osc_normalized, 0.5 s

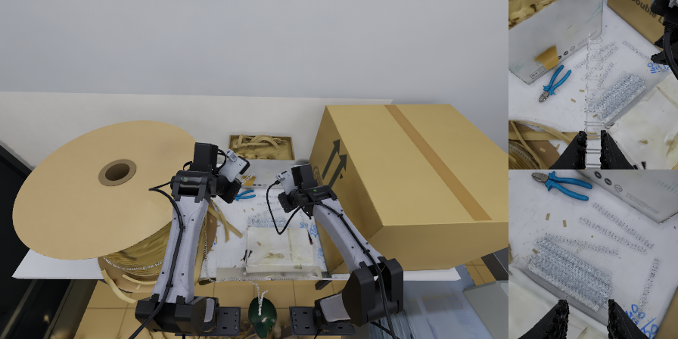R 369 -76 262, 50 24 -83, 52 -85 6, 28. L 331 100 400, 51 -43 -74, -65 -76 -1, 12. Camera -72 57 959, 64 -2 -76, 0 -100 2

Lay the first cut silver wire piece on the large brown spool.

[0.236, 0.178, -0.262, 0.031, -0.086, 0.370, 0.44, 0.011, 0.271, 0.169, -0.016, -0.031, 0.378, 1.00]
